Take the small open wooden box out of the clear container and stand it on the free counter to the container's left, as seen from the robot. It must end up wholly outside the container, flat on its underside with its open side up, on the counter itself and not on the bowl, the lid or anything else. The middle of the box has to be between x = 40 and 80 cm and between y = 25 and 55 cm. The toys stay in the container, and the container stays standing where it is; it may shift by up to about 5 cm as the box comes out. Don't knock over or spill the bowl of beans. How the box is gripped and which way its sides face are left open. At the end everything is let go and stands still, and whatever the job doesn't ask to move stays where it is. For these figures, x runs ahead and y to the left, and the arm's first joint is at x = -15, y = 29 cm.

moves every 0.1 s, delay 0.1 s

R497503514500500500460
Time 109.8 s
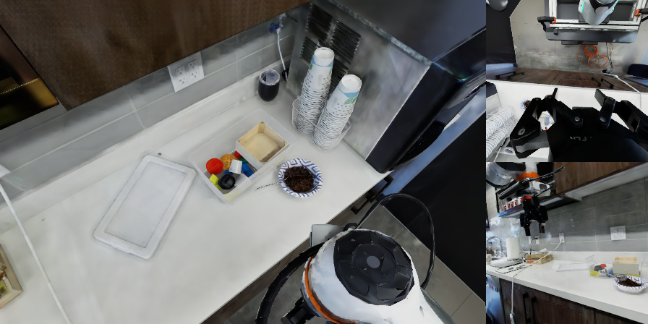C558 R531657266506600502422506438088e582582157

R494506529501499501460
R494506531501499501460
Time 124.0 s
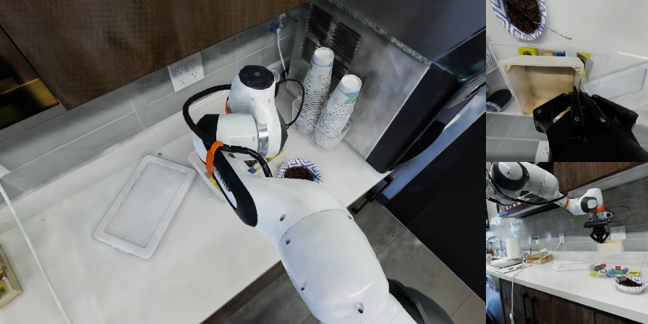C558 R488681368483597516428499430005e535604243

R488499447
R492499455
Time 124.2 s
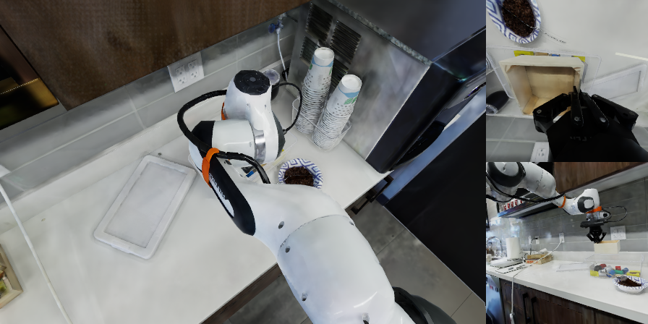C558 R486681363483597515428499431005e535601240

R491499453501500499496
R490499451
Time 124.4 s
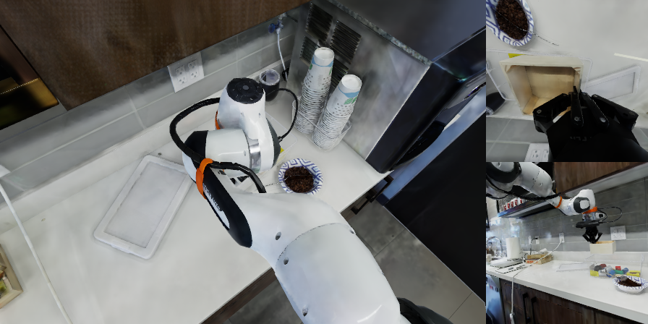C558 R483681358484598515428499431005e535598236

R488499447501500498496
R491498456
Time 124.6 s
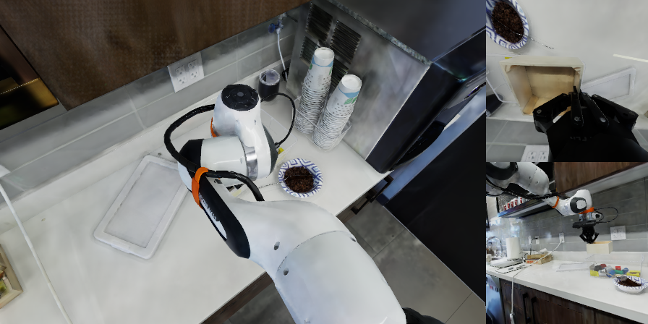C558 R481681352485598514428499431005e535595233

R489498454
R489498453
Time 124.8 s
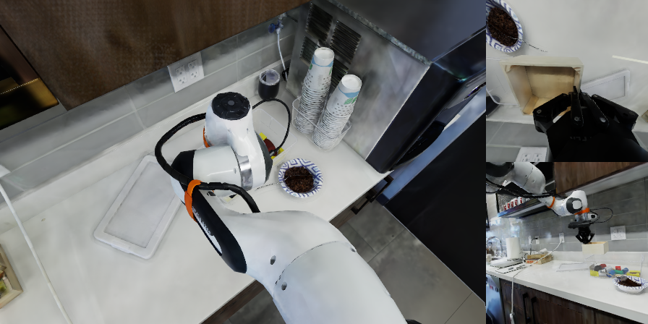C558 R478681347486598514428499431005e535593230

R487499448502499500496
R491499456
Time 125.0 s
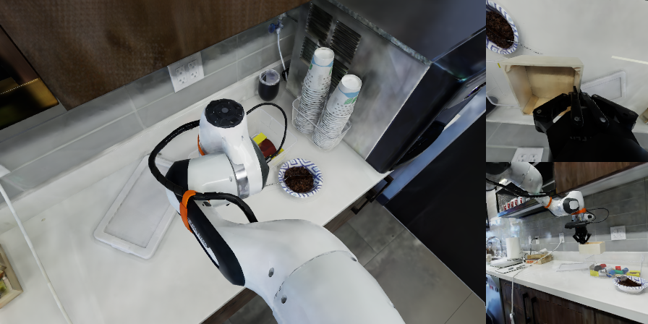C558 R476681342486598514427499431005e535590227

R489498454501499500496
R488498452
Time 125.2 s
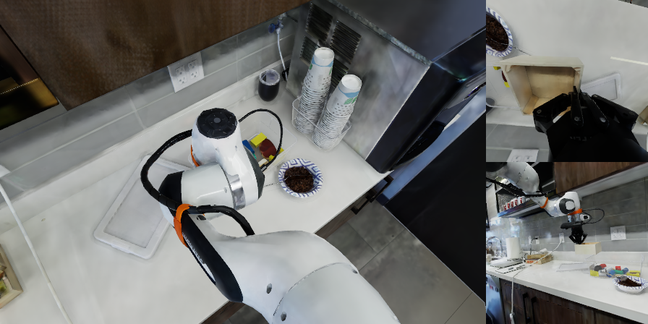C558 R474681336487598513428499431005e535588224

R485499448
R488499457
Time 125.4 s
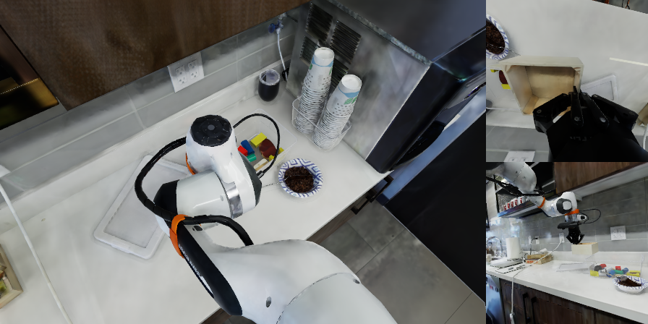C558 R472681331487598512427499431005e536587221

R488502455502498500496
R488504453
